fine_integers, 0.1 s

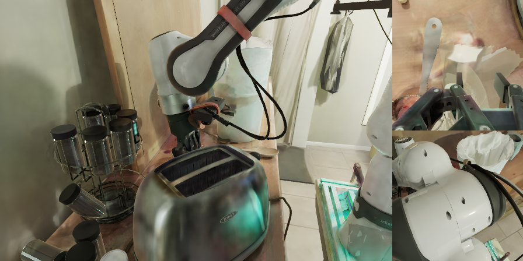R 456 1 44, -21 4 -98, 2 100 3, 44. Camera 272 532 426, 28 -86 -43, -95 -30 -2
45613,99,4439,-241,-29291,-499,4393

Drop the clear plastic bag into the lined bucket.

47404,108,4148,-438,-29271,-168,4366
